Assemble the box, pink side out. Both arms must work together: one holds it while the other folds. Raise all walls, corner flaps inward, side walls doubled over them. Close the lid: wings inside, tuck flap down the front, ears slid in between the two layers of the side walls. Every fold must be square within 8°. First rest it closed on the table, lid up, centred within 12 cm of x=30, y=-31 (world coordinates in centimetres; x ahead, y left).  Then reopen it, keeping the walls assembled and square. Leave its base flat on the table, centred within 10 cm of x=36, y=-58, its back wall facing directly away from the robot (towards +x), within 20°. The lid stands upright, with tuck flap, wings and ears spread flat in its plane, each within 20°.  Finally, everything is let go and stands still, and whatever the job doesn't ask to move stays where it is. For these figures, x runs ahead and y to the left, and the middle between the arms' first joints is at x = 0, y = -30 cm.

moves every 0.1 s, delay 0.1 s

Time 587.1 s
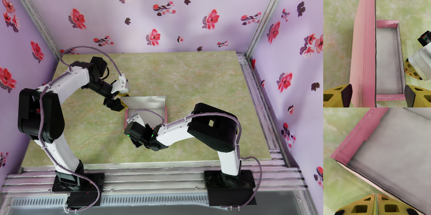C557 R469711350464574557584498555000 L461676371569572492499490400057

R509490485
R515483481501503502514
R524480478501505502506
R537478480501509503506 L500500499
R545475484502513504500 L501501499
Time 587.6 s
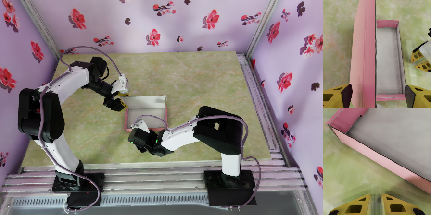C557 R477712342468577556584496554005 L461676371569572492499490400057

R549475490503516505508 L501503494500499500500
R550478494504518505506 L502505489500498500500
R548484498504519504509 L502507483500497500507
R547489500504520504506 L502507482501497500507
R539491502504518504506 L502510483502497500509
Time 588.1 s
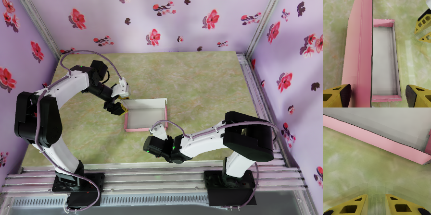C557 R495709338477576560591496540017 L462677366569572493500490401061

R532491503504515504500 L502511485503498500505
R518488504504511504500 L501513487503498500508
R508487504504507504500 L501514488503498500506
R502486504504505504500 L501515489503499500507
R501486504504503503500 L501516490503499500505
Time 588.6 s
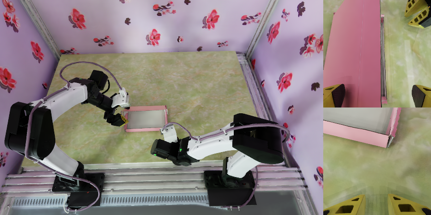C557 R505710337485576563596496528021 L462683356569573494502491400074

R500487504504502503500 L501516492504499500505
R500486504504502503500 L501517493504499500500
R499488503503502503500 L501517495504499500500
R499493502 L501517497504499499500
R499497501 L501518498504499499500
